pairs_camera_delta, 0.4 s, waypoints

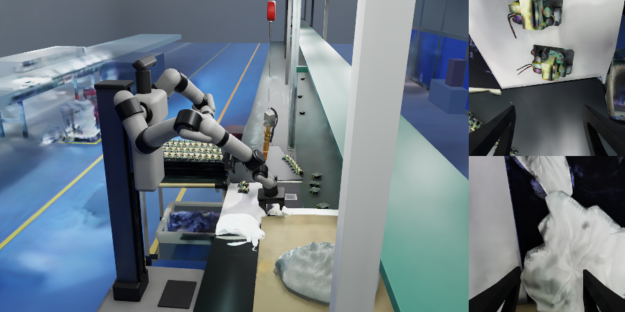R 155 216 1698, 16 83 54, 98 -7 -19, 53. L 28 64 1947, 33 82 47, -92 18 35, 60. Camera 804, 0 -94 -34

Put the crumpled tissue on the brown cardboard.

R: position x=-5 y=-21 z=-6 rotation rx=+0.0 ry=-0.1 rz=+0.1 grip=-4 | L: position x=+0 y=+0 z=+0 grip=+2
